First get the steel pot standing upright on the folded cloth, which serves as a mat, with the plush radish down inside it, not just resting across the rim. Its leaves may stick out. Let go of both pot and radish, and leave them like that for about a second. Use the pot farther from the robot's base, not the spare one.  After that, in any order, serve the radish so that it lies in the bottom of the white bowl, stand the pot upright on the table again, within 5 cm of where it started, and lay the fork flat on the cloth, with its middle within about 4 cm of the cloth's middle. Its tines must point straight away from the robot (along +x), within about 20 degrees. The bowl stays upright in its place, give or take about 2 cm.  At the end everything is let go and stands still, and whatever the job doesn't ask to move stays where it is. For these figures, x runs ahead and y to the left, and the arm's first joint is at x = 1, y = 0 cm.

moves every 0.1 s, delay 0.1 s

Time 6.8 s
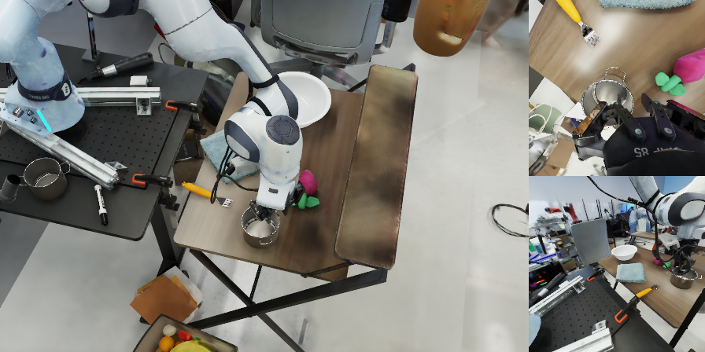C555 R511796421498600501586501550046e434662478

R501501498499498498460
R500501499499499499460
R499501500499500500466
R498500501500500500475
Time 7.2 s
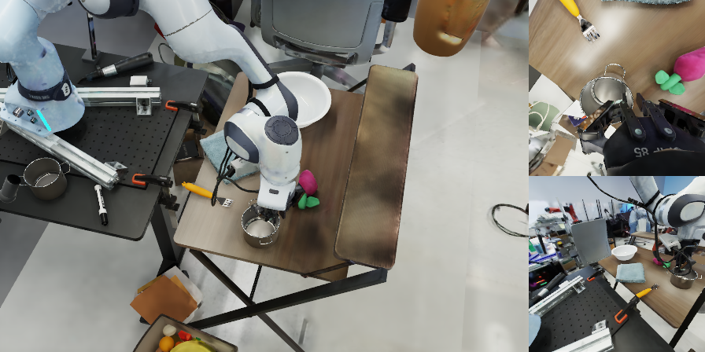C555 R512796420500600500586500552016e434663478

R498500501500500500484
R498499501500500500493
R498500501
R498500501
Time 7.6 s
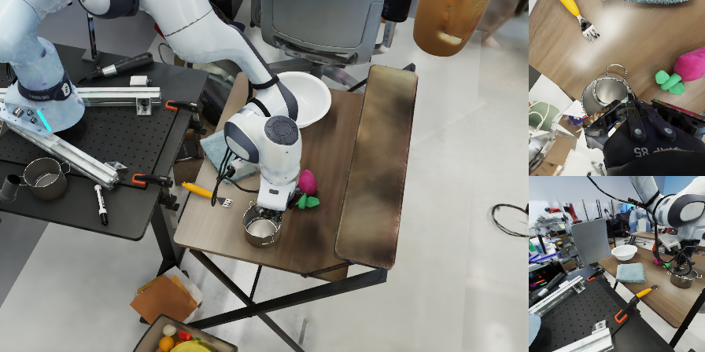C555 R512796420500600500586500552004e434662478

R498500501
R498500501
R498500501
R498500501
R498500501
R498489501
R498479502
R495464512500503500497
R491450522500507501497
R484452536500511501497
